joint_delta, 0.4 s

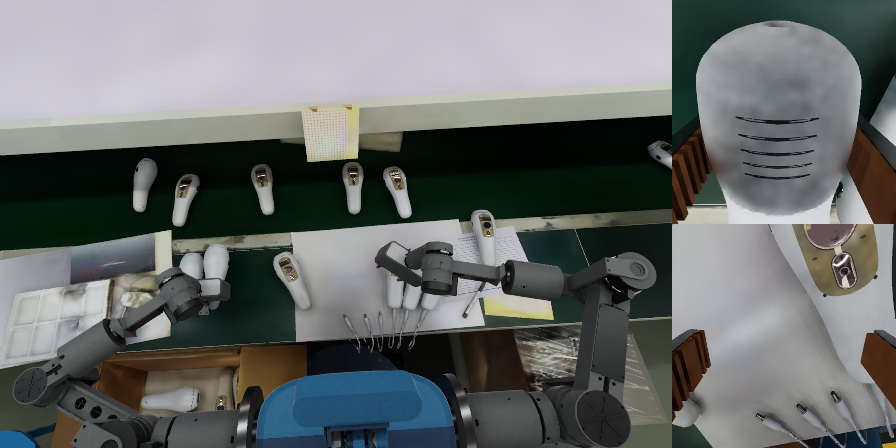R joints 3 65 -102 -96 -75 -70, 377 -137 117, 19 23 -95, -50 -81 -30, 63. L joints -2 27 -120 -84 87 123, 350 371 77, 15 1 -99, 0 100 1, 47. Camera 22 14 1124, 46 -1 -89, -6 -100 -2

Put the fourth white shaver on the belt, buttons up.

R387598488268346490499 L500500500500500500454
